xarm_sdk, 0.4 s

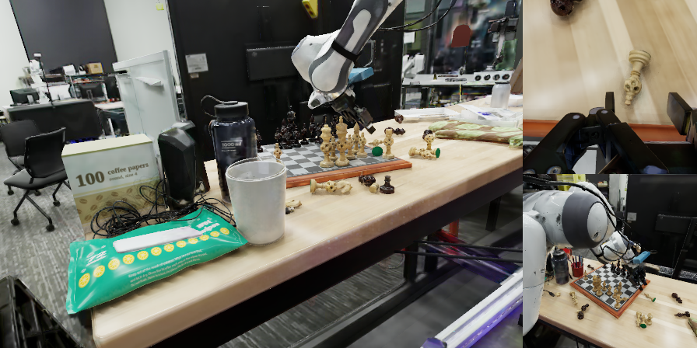R 595 -202 62, -17 -62 -76, -96 27 -1, 53. Camera -70 576 275, 82 -47 -33, -52 -85 -8
arm.set_servo_cartesian([595.2, -202.2, 62.5, -179.6, -40.2, -105.8])
arm.set_gripper_position(510)

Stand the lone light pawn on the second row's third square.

arm.set_servo_cartesian([588.2, -230.3, 29.7, -180.1, -40.2, -104.9])
arm.set_gripper_position(403)
